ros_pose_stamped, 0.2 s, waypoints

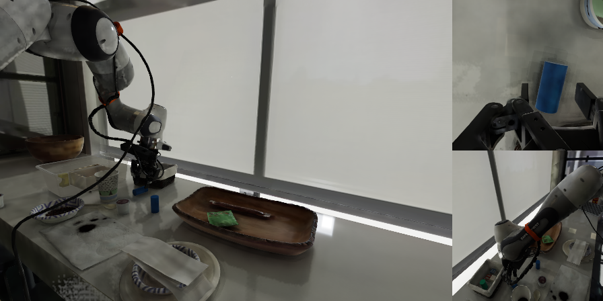R 607 297 48, -16 17 -97, -11 98 19, 54. Camera 1 -468 407, 85 49 -21, 50 -86 3
pose: {position: {x: 0.6067, y: 0.2974, z: 0.0476}, orientation: {x: 0.061, y: -0.991, z: -0.092, w: 0.074}}
gripper: {position: 0.0544}

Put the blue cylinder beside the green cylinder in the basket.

pose: {position: {x: 0.6094, y: 0.3027, z: 0.0316}, orientation: {x: 0.068, y: -0.990, z: -0.101, w: 0.072}}
gripper: {position: 0.0545}
